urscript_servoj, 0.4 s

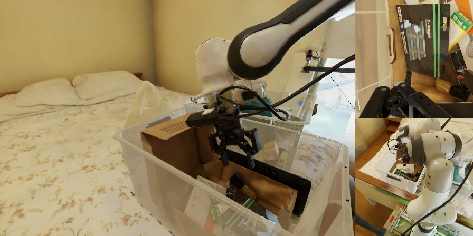R joints 22 18 19 -112 12 111 119, 360 383 128, -41 2 -91, 91 12 -41, 74. Camera 176 765 449, 69 -59 -41, -66 -75 -2
servoj([0.3850, 0.3094, 0.3322, -1.9581, 0.2140, 1.9374, 2.0833])
rq_move(41)

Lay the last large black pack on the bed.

servoj([0.4000, 0.3549, 0.3407, -1.9367, 0.2326, 1.9492, 2.1008])
rq_move(42)
